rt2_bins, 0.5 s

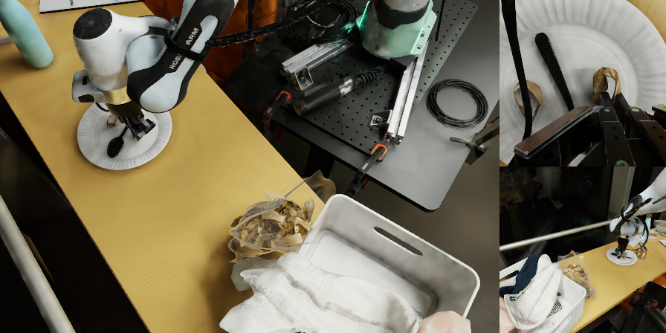R 580 -325 30, 0 1 -100, 0 100 1, 9. Camera 851 221 919, -36 -28 -89, -61 79 0

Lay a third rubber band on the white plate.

0 126 128 149 128 128 128 196
